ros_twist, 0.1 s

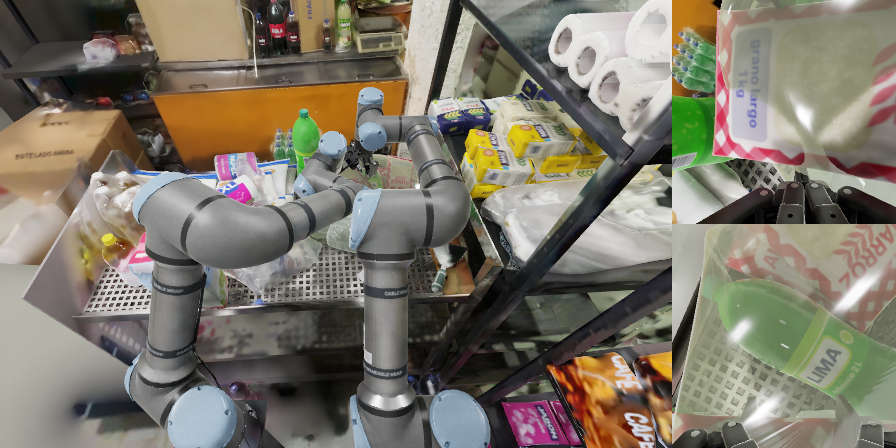R 809 -94 146, 6 5 -100, -84 -53 -8, 70. L 749 34 142, 45 11 -89, -71 -56 -43, 0. Camera -120 -25 940, 65 2 -76, 1 -100 -2

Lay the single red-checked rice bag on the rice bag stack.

right_twist: {linear: {x: 0.023, y: -0.054, z: -0.001}, angular: {x: 0.00, y: 0.00, z: -0.18}}
right_gripper: {position: 0.070}
left_twist: {linear: {x: 0.035, y: -0.046, z: -0.006}, angular: {x: -0.01, y: 0.01, z: -0.13}}
left_gripper: {position: 0.000}
